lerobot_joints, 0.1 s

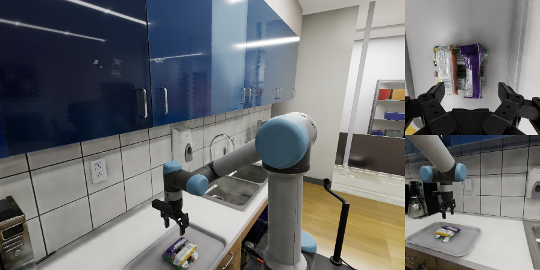R joints -183 -85 120 -125 -90 -93, 461 113 133, 0 0 -100, 100 0 0, 78. Camera -75 666 727, 56 -80 -23, -82 -57 0
{"j1.pos": -182.7, "j2.pos": -85.4, "j3.pos": 120.1, "j4.pos": -124.6, "j5.pos": -90.0, "j6.pos": -92.9, "grip.pos": 92}

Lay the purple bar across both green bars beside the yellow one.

{"j1.pos": -182.7, "j2.pos": -89.3, "j3.pos": 115.7, "j4.pos": -116.3, "j5.pos": -90.0, "j6.pos": -92.9, "grip.pos": 100}
